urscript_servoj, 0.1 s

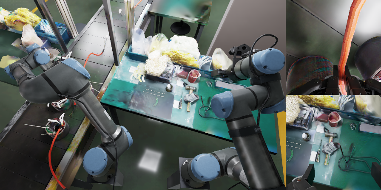R joints -73 -53 -112 -77 82 15, 370 -327 433, 49 0 -87, -1 -100 0, 87. L joints -42 -127 -76 -94 88 25, 499 604 83, -26 -36 -90, 41 -88 23, 10. Camera -148 36 1069, 53 2 -85, 5 -100 1
servoj([-1.2755, -0.9270, -1.9486, -1.3413, 1.4253, 0.2561]) # right
rq_move(2) # right
servoj([-0.7310, -2.2123, -1.3204, -1.6330, 1.5356, 0.4433]) # left
rq_move(225) # left

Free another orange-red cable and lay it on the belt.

servoj([-0.7544, -2.4013, -0.9631, -2.0659, 1.6111, 0.4629]) # left
rq_move(254) # left
